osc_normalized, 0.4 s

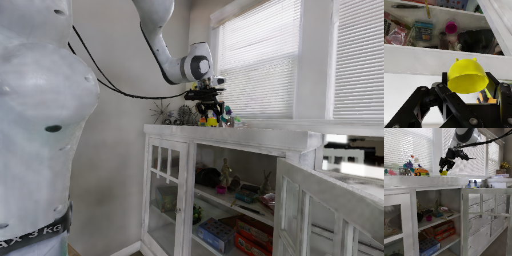R 640 -7 420, 53 1 -85, 3 100 3, 58. Camera -65 -345 373, 84 55 0, 54 -84 6

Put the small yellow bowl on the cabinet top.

[0.454, -0.245, 0.051, 0.000, -0.009, -0.085, 0.59]
